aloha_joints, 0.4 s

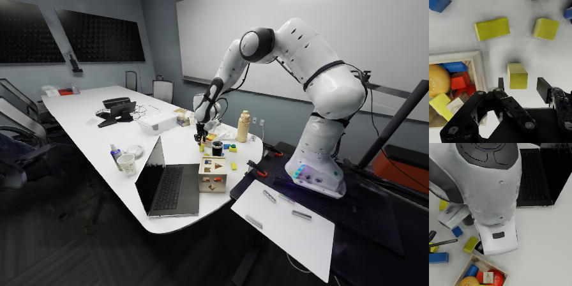R joints -1 51 2 -102 -8 154 -2, 632 25 81, 0 -1 -100, -16 99 -1, 54. Camera 5 608 628, 55 -64 -54, -75 -66 2
[-0.013, 0.892, 0.042, -1.783, -0.139, 2.682, -0.038, 0.61]

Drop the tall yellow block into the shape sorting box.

[-0.019, 0.900, 0.049, -1.773, -0.125, 2.677, -0.061, 0.62]
